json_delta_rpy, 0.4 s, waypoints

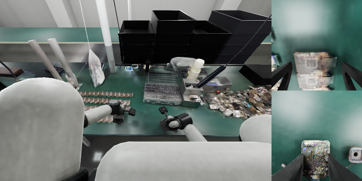R 384 -128 25, 36 13 -92, 36 -93 1, 35. L 436 175 18, -1 1 -100, -100 4 1, 75. Base. Camera 66 61 694, 69 0 -72, 0 -100 0

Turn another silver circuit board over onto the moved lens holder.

{"right": {"position": {"x": 0.2, "y": -0.1, "z": -0.6}, "rotation": {"roll": 0.0, "pitch": 0.1, "yaw": 0.0}, "grip": 0.27}, "left": {"position": {"x": -0.5, "y": -1.0, "z": -1.4}, "rotation": {"roll": -0.1, "pitch": -0.2, "yaw": 0.0}}}
